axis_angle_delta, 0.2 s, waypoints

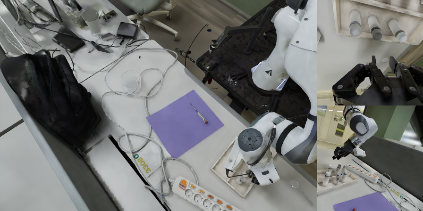R 435 271 120, -26 42 -87, -94 -31 14, 37. Camera 835 95 983, -29 -35 -89, -75 66 -1

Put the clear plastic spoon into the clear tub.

position: -2.3 3.9 0.4; rotation: -0.87 -0.26 -0.42 10.4; gripper: 3.6
